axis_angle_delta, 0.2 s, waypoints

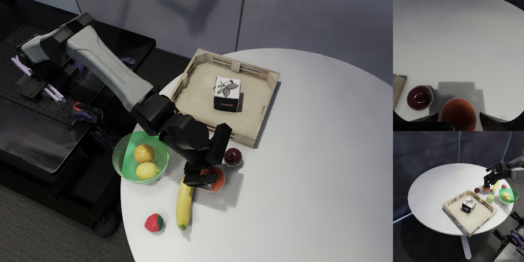R 621 -106 63, 73 6 -68, 9 -100 1, 74. Camera 708 -401 770, -21 48 -85, 92 40 0

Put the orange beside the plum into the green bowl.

position: -0.1 0.0 -2.4; rotation: 0.23 0.97 0.00 2.0
